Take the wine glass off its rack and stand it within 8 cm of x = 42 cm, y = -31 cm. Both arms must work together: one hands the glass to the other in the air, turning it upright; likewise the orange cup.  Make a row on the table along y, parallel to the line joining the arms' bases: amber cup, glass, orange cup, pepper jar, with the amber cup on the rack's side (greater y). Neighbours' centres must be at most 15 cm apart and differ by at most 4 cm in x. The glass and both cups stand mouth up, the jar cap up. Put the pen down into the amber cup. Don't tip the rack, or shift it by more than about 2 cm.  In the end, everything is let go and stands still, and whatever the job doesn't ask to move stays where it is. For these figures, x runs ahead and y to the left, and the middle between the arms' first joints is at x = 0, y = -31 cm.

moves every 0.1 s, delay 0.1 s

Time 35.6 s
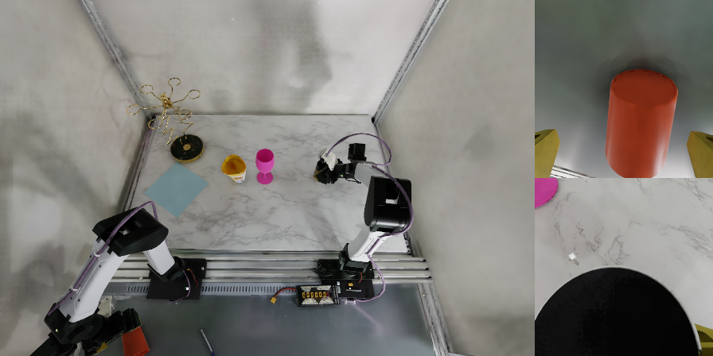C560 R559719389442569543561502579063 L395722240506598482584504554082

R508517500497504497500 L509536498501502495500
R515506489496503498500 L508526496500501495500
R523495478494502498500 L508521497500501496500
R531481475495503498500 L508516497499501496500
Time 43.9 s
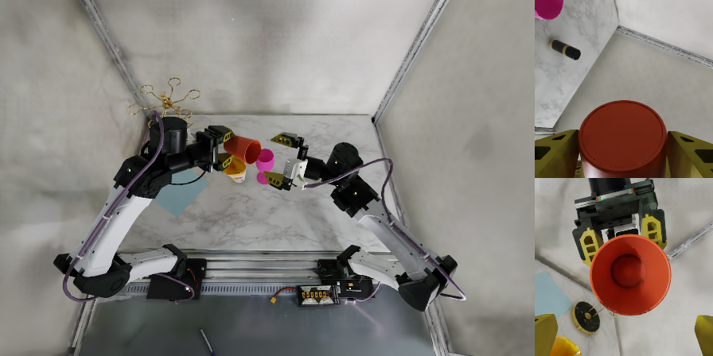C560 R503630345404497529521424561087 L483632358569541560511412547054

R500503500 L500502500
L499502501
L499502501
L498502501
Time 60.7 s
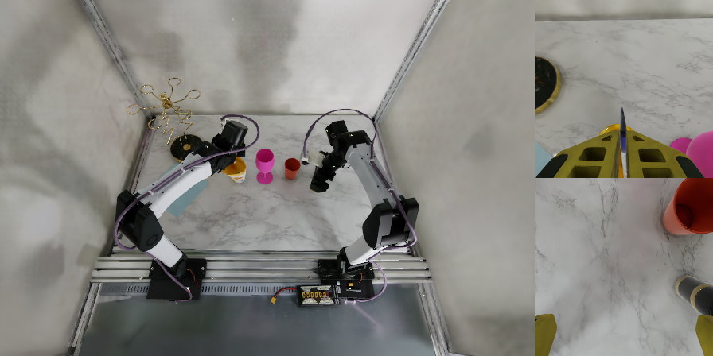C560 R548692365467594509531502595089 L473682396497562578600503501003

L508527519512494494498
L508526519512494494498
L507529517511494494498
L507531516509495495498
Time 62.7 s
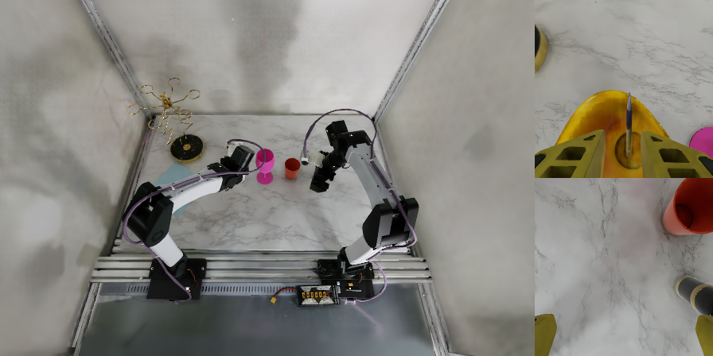C560 R548692365467594509531502595089 L473699389492562578600506505022

L480444453506497497500
L473452451504497498500
L473463455502498499500
L476471460
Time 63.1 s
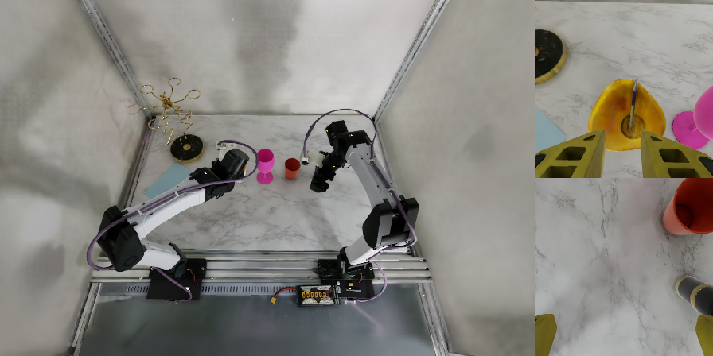C560 R548692365467594509531502595089 L468680374496558581600500505022

L484484474
L490492486
L494494495
L497491498503498498500
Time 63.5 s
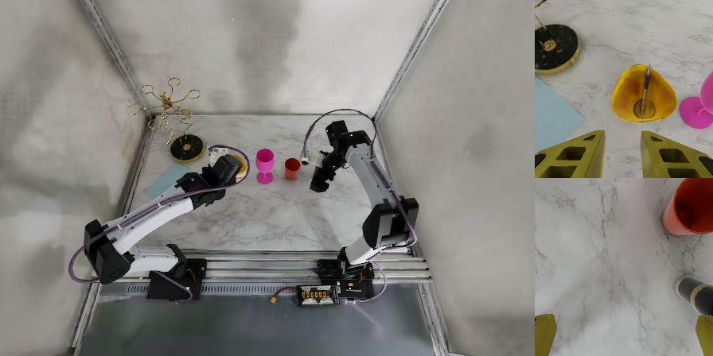C560 R548692365467594509531502595089 L465680369494560580600503505022

L499490499504498498500
L499489500505499497500
L499490500504499498500
L499491500503499498500
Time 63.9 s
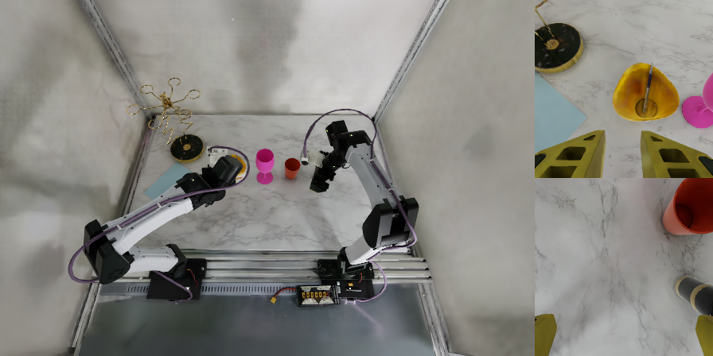C560 R548692365467594509531502595089 L464678369493559581600503506022

L501494501
L502497501
L502497501
L502498501
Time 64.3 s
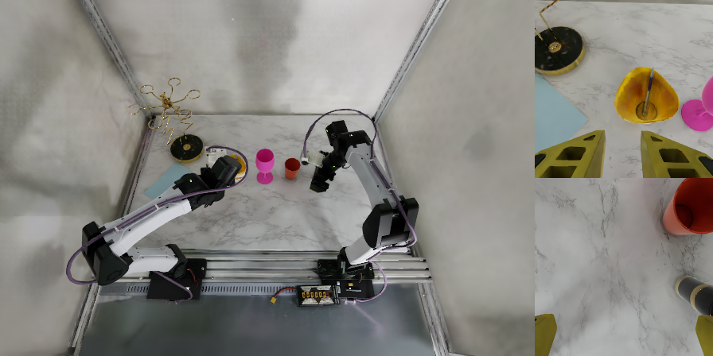C560 R548692365467594509531502595089 L464677369493558581600502507022

L502498501
L502498501
L501498501
L501498501
L501498502
L501498502
L501498501
L501499501
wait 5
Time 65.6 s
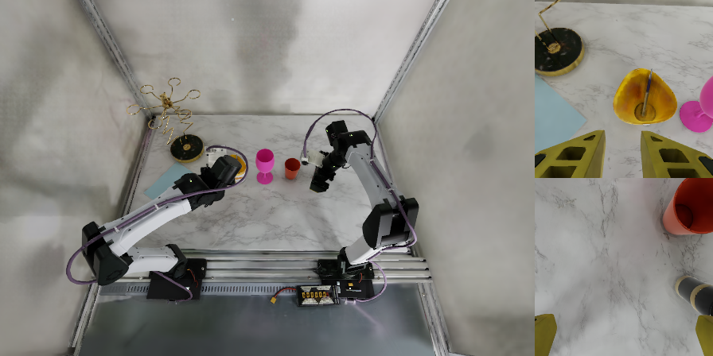C560 R548692365467594509531502595089 L464677369493558581600501507022

hold
hold
hold
hold
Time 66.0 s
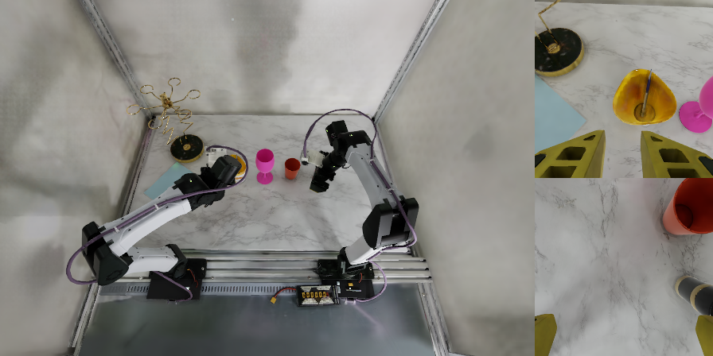C560 R548692365467594509531502595089 L464677369494557582600501507022

hold
hold
hold
hold
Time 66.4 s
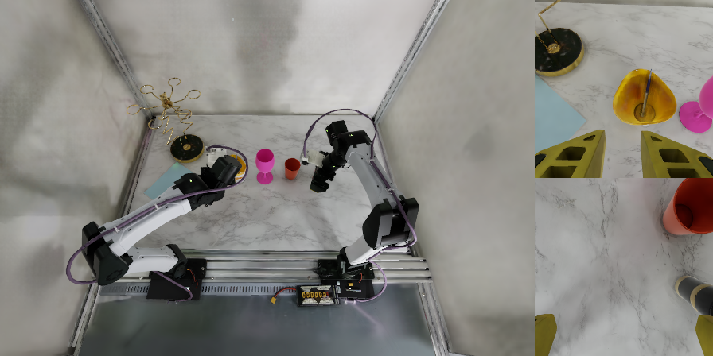C560 R548692365467594509531502595089 L464677369494557582600501507022

done
